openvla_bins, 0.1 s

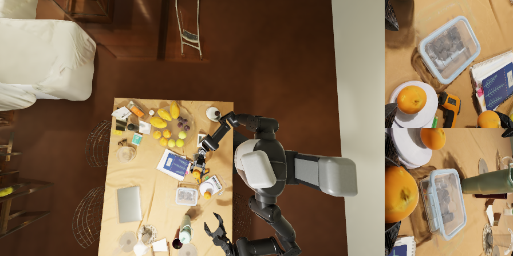R 33 405 1141, -21 90 38, -96 -27 11, 67. L 126 696 1033, -48 -36 80, 68 -73 7, 92. Camera 1294, 0 -10 -100

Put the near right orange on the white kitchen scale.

143 144 130 129 123 116 170 128 128 128 128 128 128 255
